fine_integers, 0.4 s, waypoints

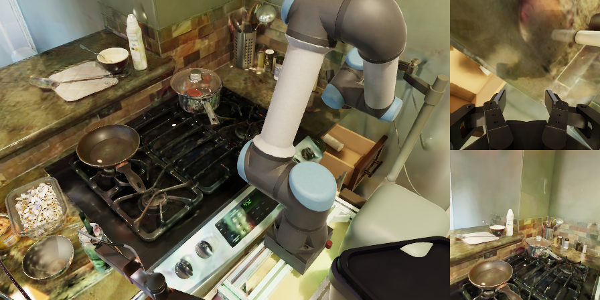R 565 197 294, 46 21 -86, 62 63 48, 52. Camera -534 -210 1052, 52 50 -69, 69 -72 0
56456,19694,29440,10937,25088,5493,5249

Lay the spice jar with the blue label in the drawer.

60454,28890,30823,4872,25340,5378,5268
